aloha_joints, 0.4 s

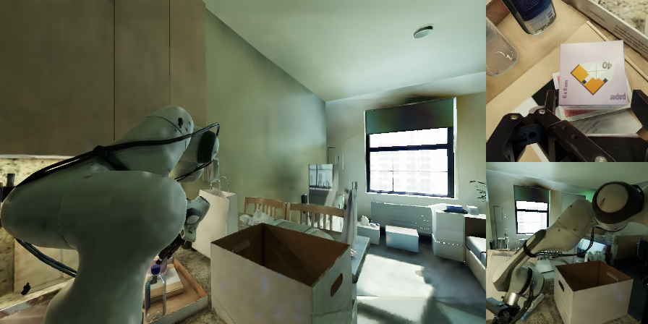R joints 26 51 19 -98 35 142 74, 411 518 93, -36 46 -81, 88 46 -13, 78. Camera -105 -336 541, 80 59 1, 59 -80 -1
[0.452, 0.890, 0.329, -1.711, 0.618, 2.480, 1.289, 0.88]

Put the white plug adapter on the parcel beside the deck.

[0.421, 0.781, 0.336, -1.787, 0.616, 2.436, 1.285, 0.88]
